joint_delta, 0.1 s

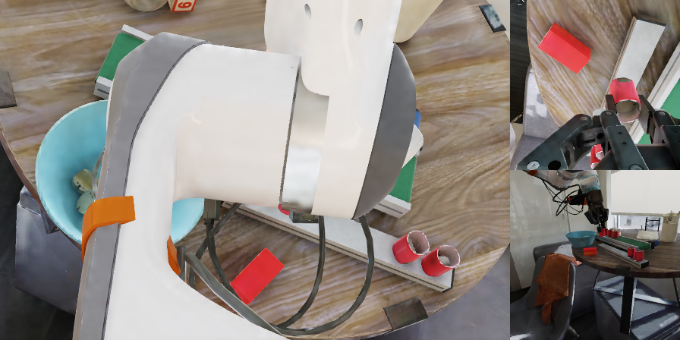R joints 3 9 -26 -100 -14 112 84, 558 -286 109, -5 -27 -96, 98 -18 0, 27. Camera 298 0 711, 40 -34 -85, -14 -94 31

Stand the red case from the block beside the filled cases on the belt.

R465592504619560488389473
